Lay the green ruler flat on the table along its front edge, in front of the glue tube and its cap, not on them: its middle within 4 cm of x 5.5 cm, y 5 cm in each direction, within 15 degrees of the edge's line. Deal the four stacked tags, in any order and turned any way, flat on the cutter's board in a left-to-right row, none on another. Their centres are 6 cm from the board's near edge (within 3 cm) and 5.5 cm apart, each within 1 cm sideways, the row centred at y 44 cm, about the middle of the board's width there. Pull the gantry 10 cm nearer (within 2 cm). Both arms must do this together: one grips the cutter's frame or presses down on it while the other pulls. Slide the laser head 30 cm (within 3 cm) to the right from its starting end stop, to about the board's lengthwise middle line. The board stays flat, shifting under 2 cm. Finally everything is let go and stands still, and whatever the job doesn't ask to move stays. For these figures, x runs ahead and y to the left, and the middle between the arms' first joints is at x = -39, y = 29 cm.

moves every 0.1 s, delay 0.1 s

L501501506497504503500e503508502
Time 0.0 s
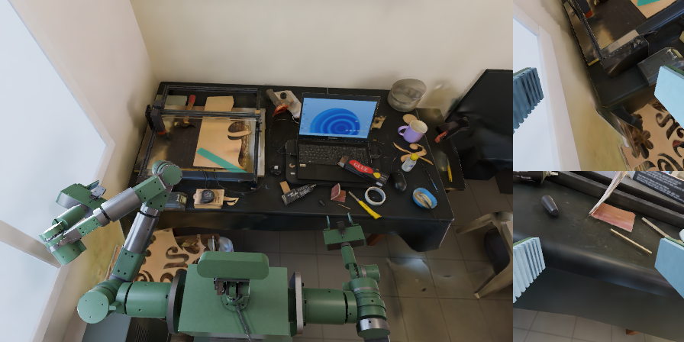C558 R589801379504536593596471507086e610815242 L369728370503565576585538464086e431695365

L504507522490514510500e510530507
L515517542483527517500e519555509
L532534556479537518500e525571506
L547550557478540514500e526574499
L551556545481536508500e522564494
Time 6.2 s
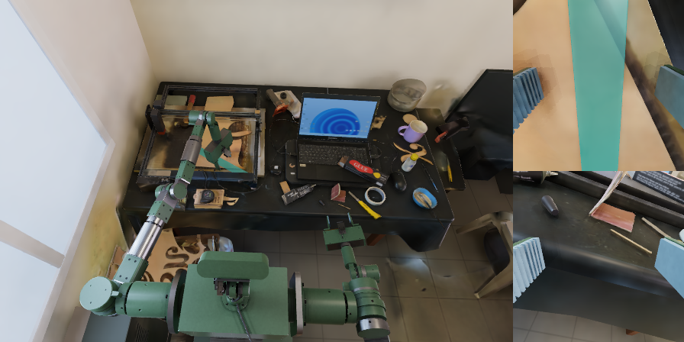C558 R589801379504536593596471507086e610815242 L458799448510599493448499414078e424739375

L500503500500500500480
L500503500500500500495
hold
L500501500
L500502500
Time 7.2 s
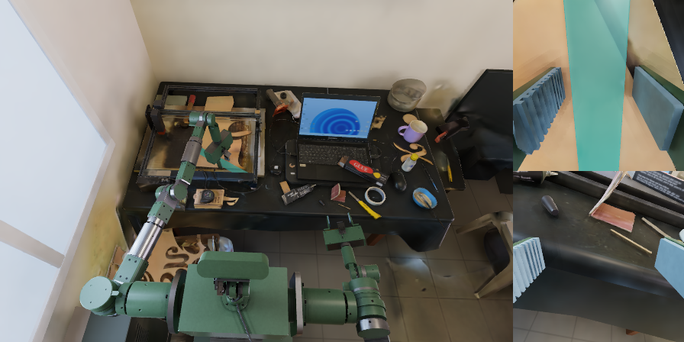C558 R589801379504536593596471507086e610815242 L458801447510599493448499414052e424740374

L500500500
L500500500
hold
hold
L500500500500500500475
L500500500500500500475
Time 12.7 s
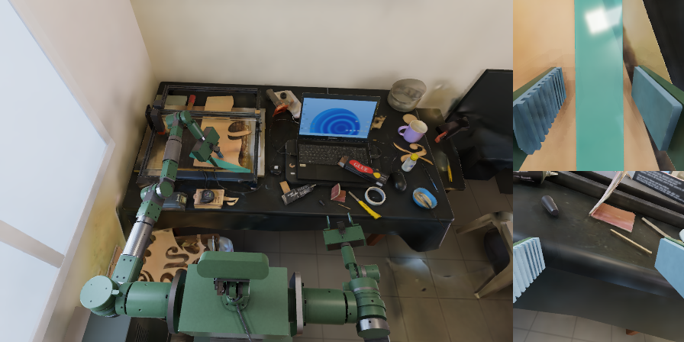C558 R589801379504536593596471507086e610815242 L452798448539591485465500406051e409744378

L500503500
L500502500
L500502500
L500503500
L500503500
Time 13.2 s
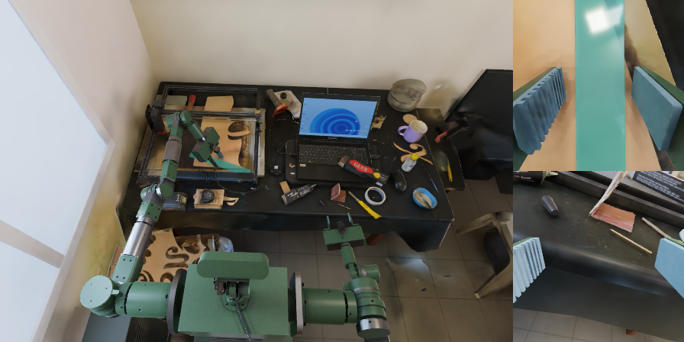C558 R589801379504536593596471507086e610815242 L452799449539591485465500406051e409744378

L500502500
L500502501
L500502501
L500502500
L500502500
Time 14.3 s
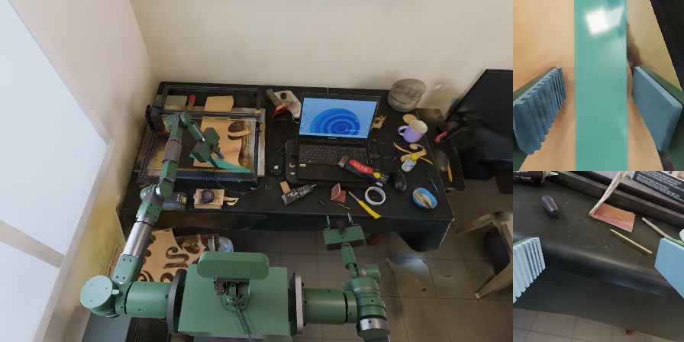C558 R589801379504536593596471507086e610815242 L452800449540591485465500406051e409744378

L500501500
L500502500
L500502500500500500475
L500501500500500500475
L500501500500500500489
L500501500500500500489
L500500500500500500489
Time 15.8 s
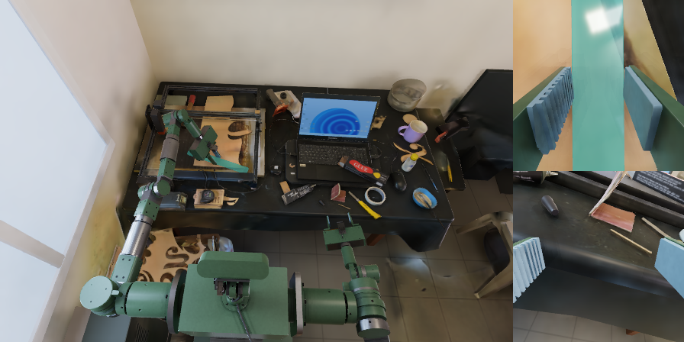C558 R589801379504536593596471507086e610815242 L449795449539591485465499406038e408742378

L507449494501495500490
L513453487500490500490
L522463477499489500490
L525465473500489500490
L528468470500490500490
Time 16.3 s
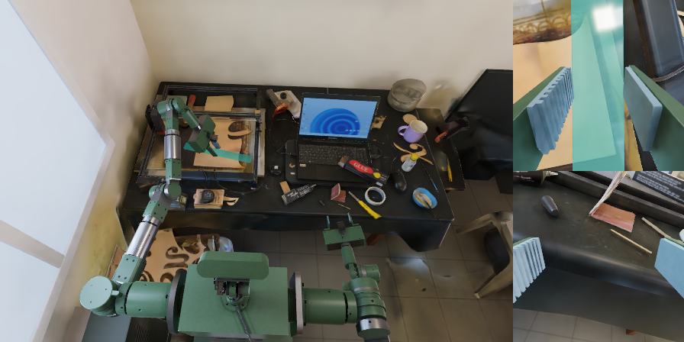C558 R589801379504536593596471507086e610815242 L454770443541591491479500402038e420742376

L529470470500489500490
L526475473500490500490
L522479476500492500490
L512489487500496500490
L504497496e499503500
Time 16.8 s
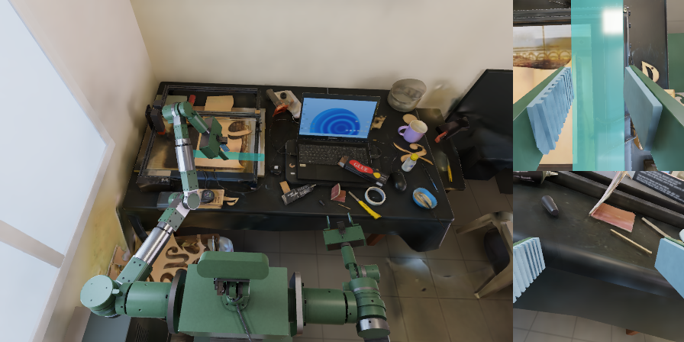C558 R589801379504536593596471507086e610815242 L466757429542591498496500400038e436746369

Le496503502
hold
hold
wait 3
L502500501e500501500
L508500502502500501490e501502499
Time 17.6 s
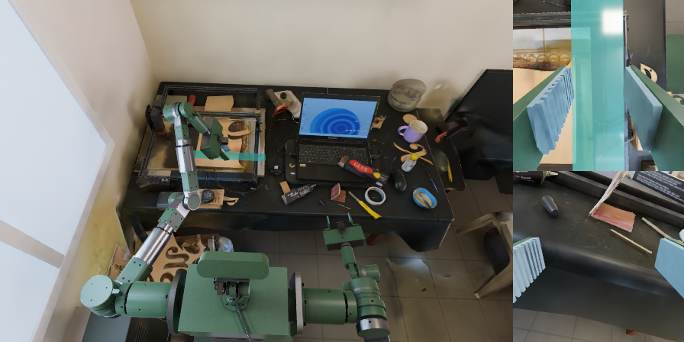C558 R589801379504536593596471507086e610815242 L467756428542591498496500400038e436747368

L516499503505500501490e502504498
L524499503506500501490e503506498
L532500503506500502490e504506497
L539501501507500502490e505506497
L546504497507501501490e505509496
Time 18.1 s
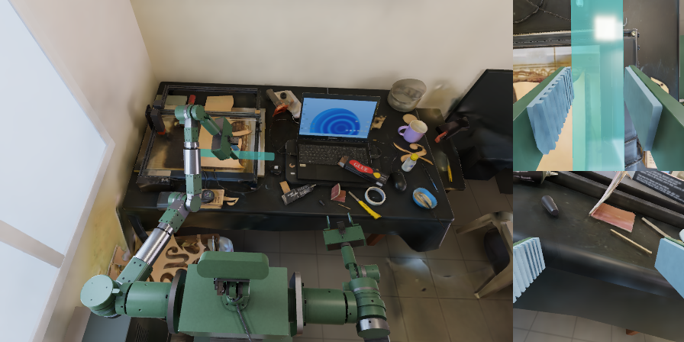C558 R589801379504536593596471507086e610815242 L479756429540591507497509400038e437749367

L552508493507502500490e505510496
L556511488506502500490e504511496
L558516482504502499490e504510496
L558522477502502499490e504511496
L557528472500502499490e504510496
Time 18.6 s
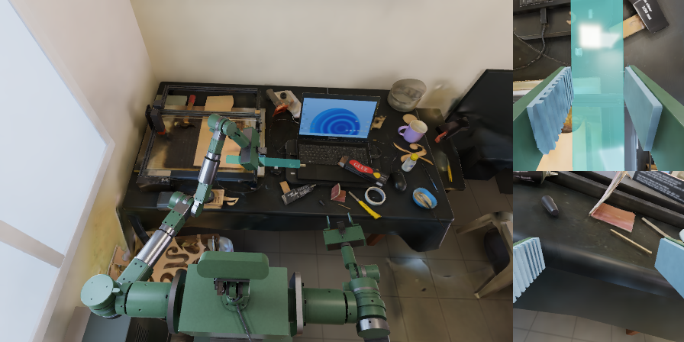C558 R589801379504536593596471507086e610815242 L507762422541590516495519402038e439754365

L555533468498502499490e503510496
L549537465496502499490e502510496
L543538463495501499490e502510496
L537539463494500499490e501509497
L531539465493500500490e501508497
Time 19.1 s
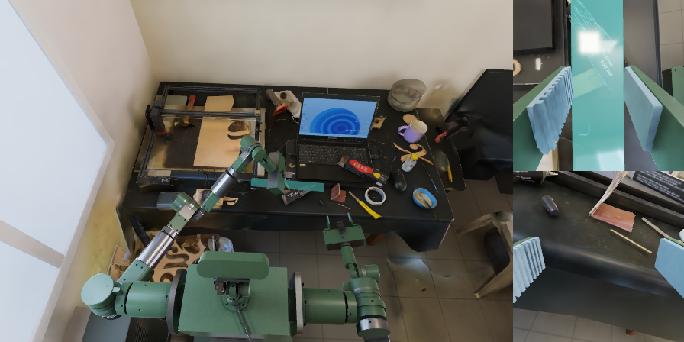C558 R589801379504536593596471507086e610815242 L533780404543590509493513401038e440759363

L524537469493499501490e501506498
L518532472494499501490e500506498
L513526478494499500490e500505498
L509520484495498500490e500504499
L505511490e500502500
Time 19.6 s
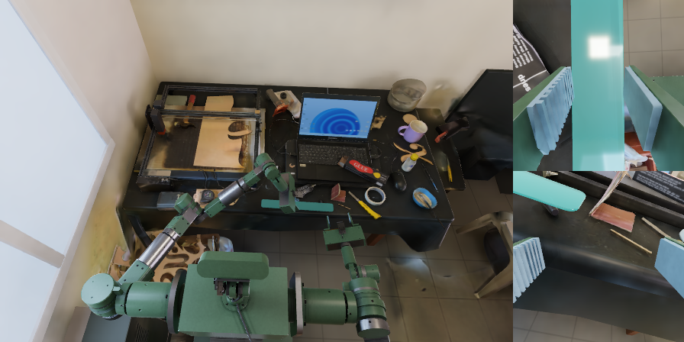C558 R589801379504536593596471507086e610815242 L543797389542591499495501400038e440762362

L501504496e500500500
hold
hold
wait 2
L501506500
L500512500
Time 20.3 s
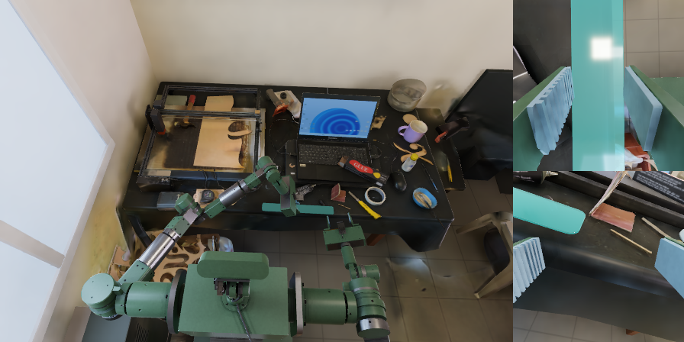C558 R589801379504536593596471507086e610815242 L544799387542591498496500400038e440763362

L500515500
L500510500
L499506500
L500506500
L500504500500500500514
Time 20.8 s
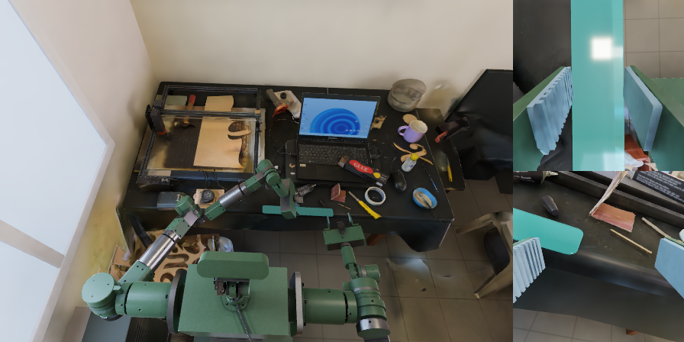C558 R589801379504536593596471507086e610815242 L544804387542591498496500400038e440766361

L500501500500500500511
hold
hold
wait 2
L500494500
L500488500
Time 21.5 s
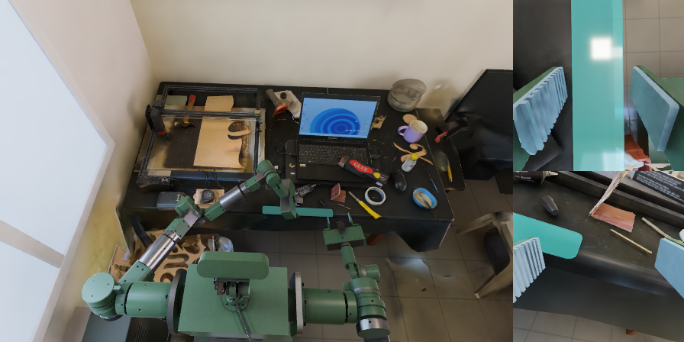C558 R589801379504536593596471507086e610815242 L544804387542591498496500400049e440766361

L498482505500498500504
L496478510500496500500
L492473521500493500512
L489470530500491500510
L488470535500491500512
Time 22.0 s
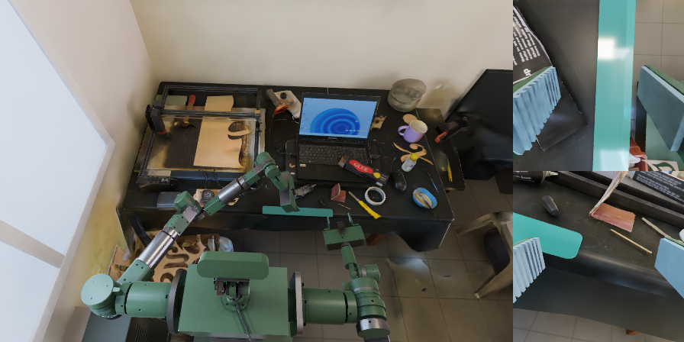C558 R589801379504536593596471507086e610815242 L542794393542591501503500400061e440759364

L487472536500491500509
L488476532501492500509
L490479527501493500507
L495489515500496500500
L498497504
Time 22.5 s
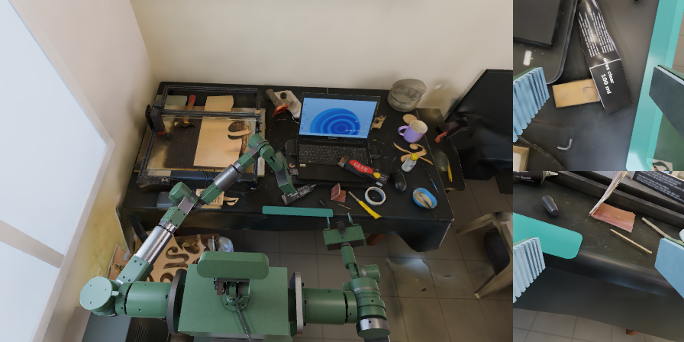C558 R589801379504536593596471507086e610815242 L537782409541591508518500402078e439748368

hold
hold
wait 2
L500503502500499500500e502502499
L498513508500496500500e503511495
L496524513500492500500e504522492
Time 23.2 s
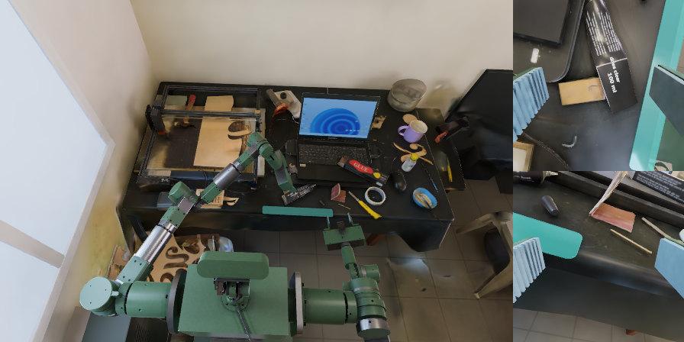C558 R589801379504536593596471507086e610815242 L536782411541591509520500402078e439749367

L493531514499490500500e505527489
L492529512499491500500e504526489
L494521507499494500500e502517493
L498509502e501507497
hold
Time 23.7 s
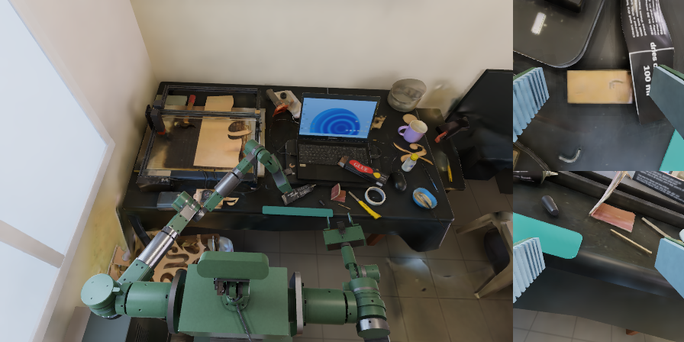C558 R589801379504536593596471507086e610815242 L533795417539591513533499406078e440759363

hold
hold
hold
L501506500500500500467
L503512499501500500467
L504514498501501500482
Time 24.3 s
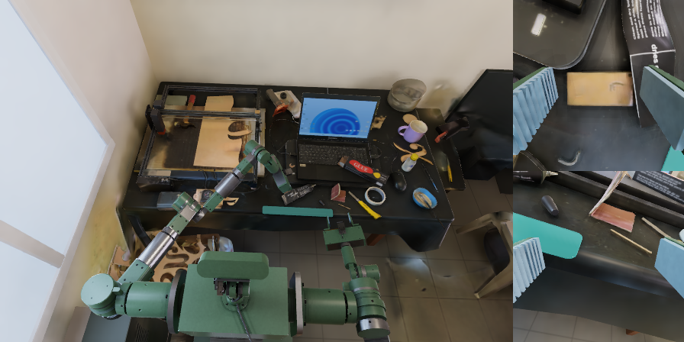C558 R589801379504536593596471507086e610815242 L534796417540591514534499406057e441760363

L503509498500501500495
L501508499500500500474
L500511500500500500475
L500509500500500500490
L500505500
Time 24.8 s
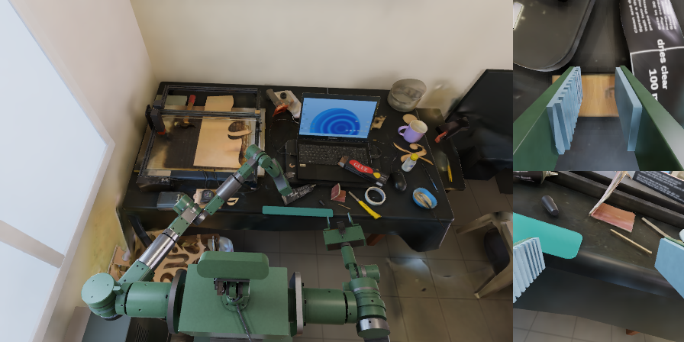C558 R589801379504536593596471507086e610815242 L535801416540590514533500406025e441763361

L500503500e505503496
L500503500e505503496
L495502501
L489500504
L487501505
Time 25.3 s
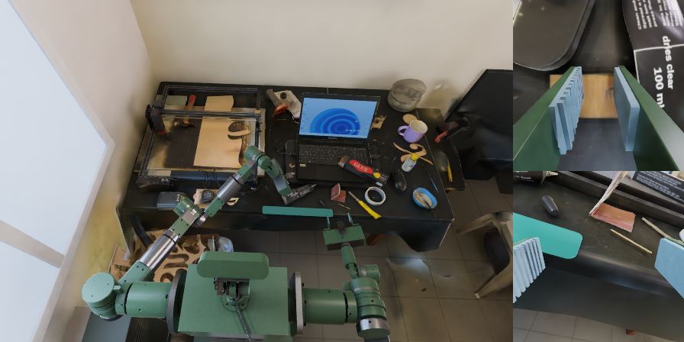C558 R589801379504536593596471507086e610815242 L534802416541590514533500406023e441765361

L487501506
L487501505
L488501505
L489501504
L491500504
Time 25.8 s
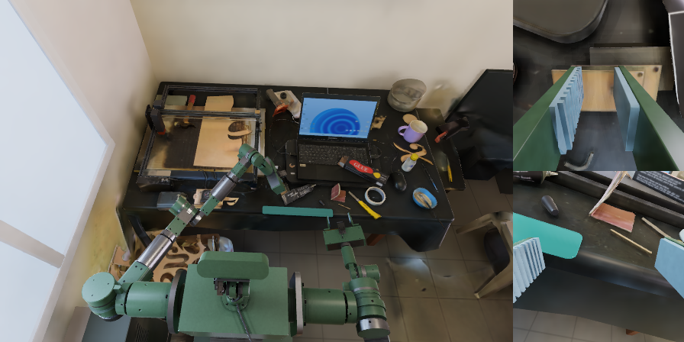C558 R589801379504536593596471507086e610815242 L527803419540590514533500406023e436767362

L494500503
L498495501
L500491500e506497498
L501484500499500500540e507493500
L501480499499500500540
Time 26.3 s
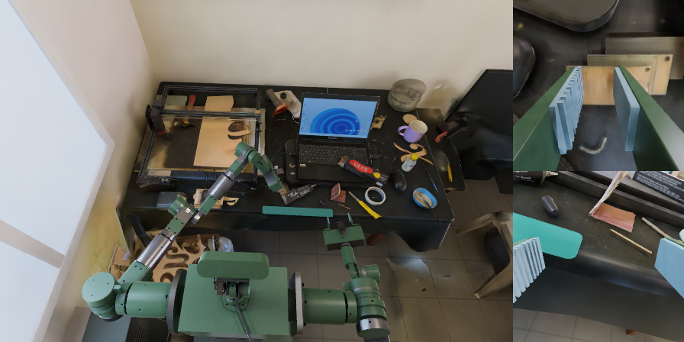C558 R589801379504536593596471507086e610815242 L525800421540591514533500406031e436767363

L501483500500500500540
L500490500500500500520
L500496499
L500499500
hold
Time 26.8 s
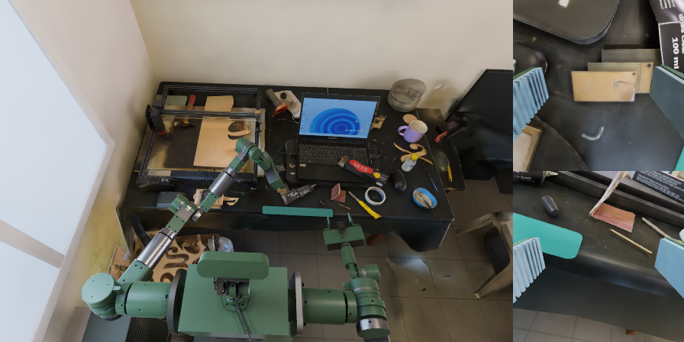C558 R589801379504536593596471507086e610815242 L525795421540591514533500406078e436765363

hold
L502508500501501495500e493517496
L504522499505501486500e478548487
L501526496505500484500e475555482
L498517496501500492500e486529489
L499505499
hold
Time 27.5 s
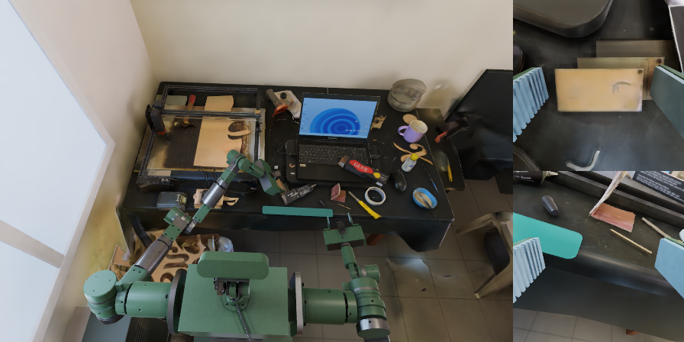C558 R589801379504536593596471507086e610815242 L526802420554582517532498405078e429779359

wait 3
L500502500
L500503500
hold
L500502500
L500502500
L500502500
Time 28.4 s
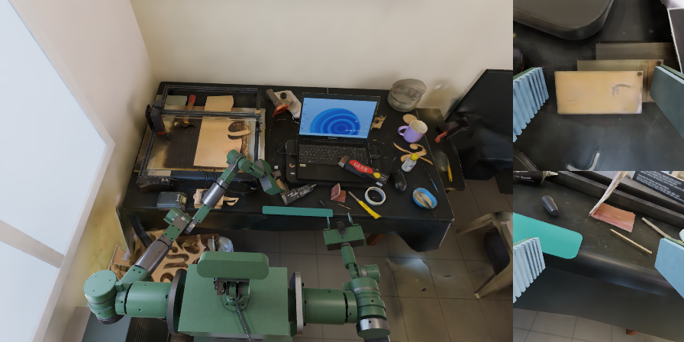C558 R589801379504536593596471507086e610815242 L526803420555582517532498405078e429780359

L500502500e505503496
L500502500e505503495
L500503499
L500503500
L500502500
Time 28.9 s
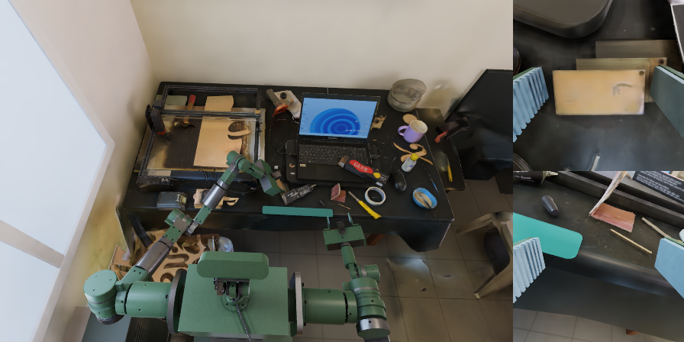C558 R589801379504536593596471507086e610815242 L526803420555582517532498405078e430781357

L500502500
L500502500
L500500500
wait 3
L500501500
hold
L500501500501500500476
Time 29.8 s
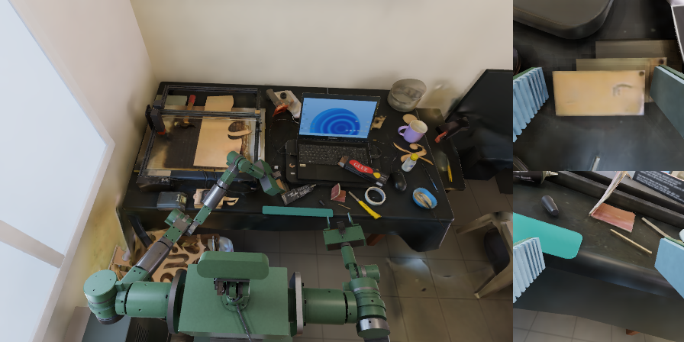C558 R589801379504536593596471507086e610815242 L526804420555581517532498405078e430781357

L500501500501500500476
L500501500500500500489
L500500500500500500490
L500500500500500500490
L500501500500500500490
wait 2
L498500505
L496500509
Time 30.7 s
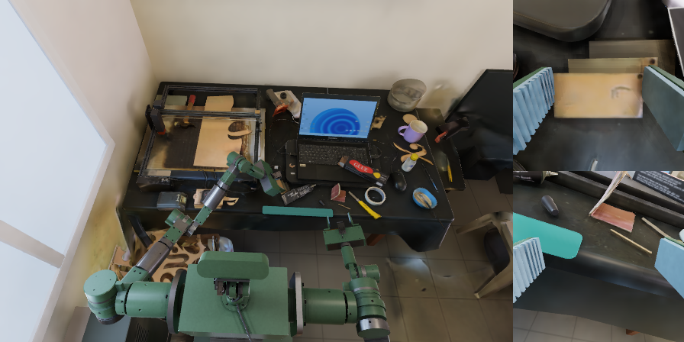C558 R589801379504536593596471507086e610815242 L527803420556581517532499405065e430781357

L497495507
L499489502
L496481502500501501490
L493476505
L483468511500505503490
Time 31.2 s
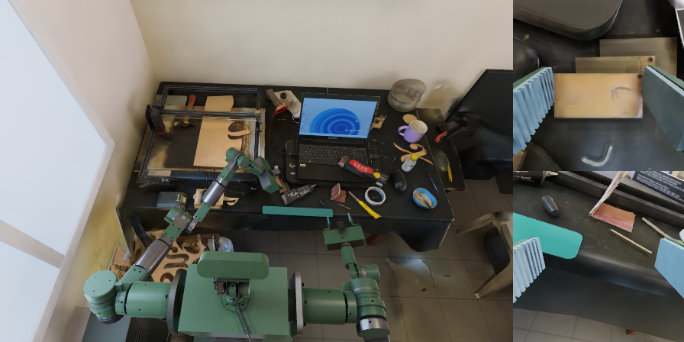C558 R589801379504536593596471507086e610815242 L524800422554582517531499405065e430776360

L473464515500510505490
L468462519501511506490
L467465520501511506490
L466467521501511506490
L465468521501511506490
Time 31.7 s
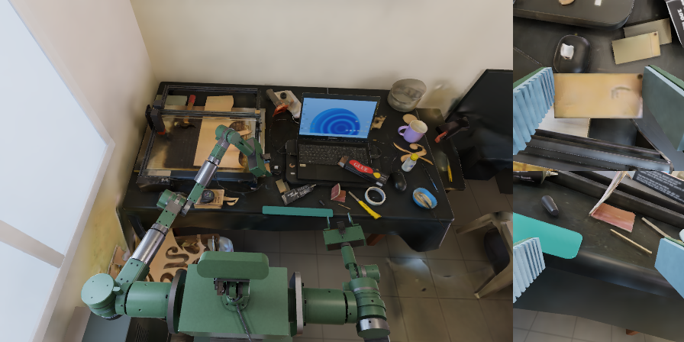C558 R589801379504536593596471507086e610815242 L510783431548588508512503401065e426759370

L469472518501510505490
L473476516501508504490
L485486509500504502490
L496494503
hold
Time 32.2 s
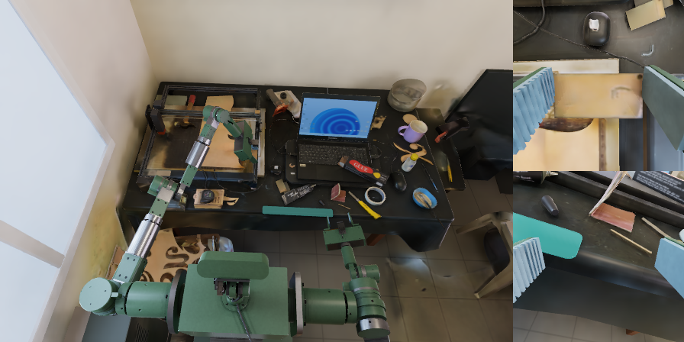C558 R589801379504536593596471507086e610815242 L497772439542591503498505400065e422742376

hold
hold
L488513510e493505501
L457546531e477516504
L431572542e465524504
L438563531e469521503
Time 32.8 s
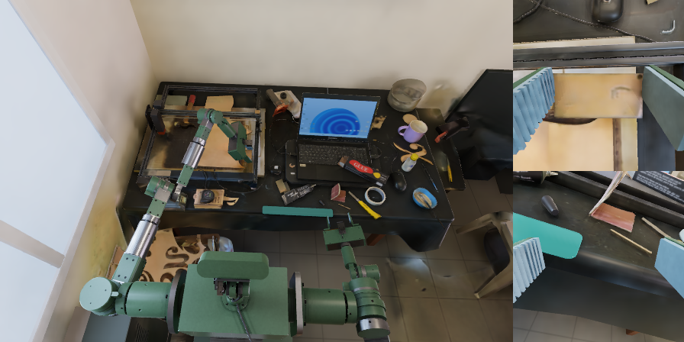C558 R589801379504536593596471507086e610815242 L486784447543590503496505400065e418745377

L471529513e486510501
L494506502
hold
hold
hold
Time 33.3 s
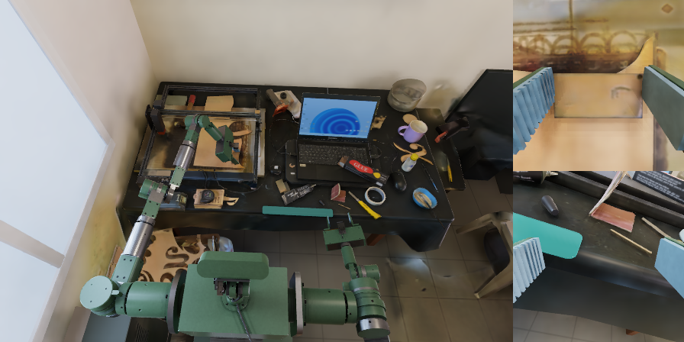C558 R589801379504536593596471507086e610815242 L474796454542591503498504400065e411750377

hold
L500504500
L500510500
L500510500
L500506500
L500503500500500500514
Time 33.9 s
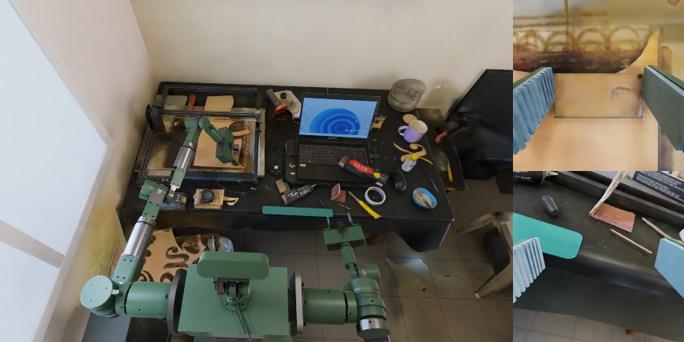C558 R589801379504536593596471507086e610815242 L475799453542591503498504400065e411751377

L500501500500500500510
hold
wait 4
L500494500
L500488500
L501482500
